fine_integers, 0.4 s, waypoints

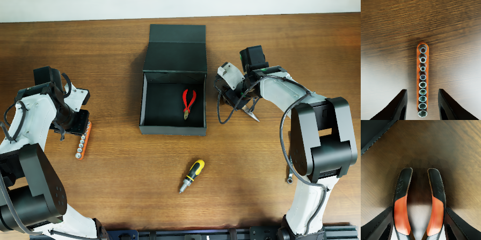R 433 -142 19, 25 23 -94, 68 -73 0, 50. L 321 326 71, 6 -2 -100, -18 -98 1, 34. Camera 28 29 896, 35 0 -94, -3 -100 -1
43267,-14245,1854,-27703,-10878,-4898,5036,32086,32577,7137,31154,-2828,1016,3396

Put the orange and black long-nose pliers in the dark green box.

43300,-13176,12355,-27444,-11416,-4844,892,34601,32110,2901,31219,-2953,-146,3436
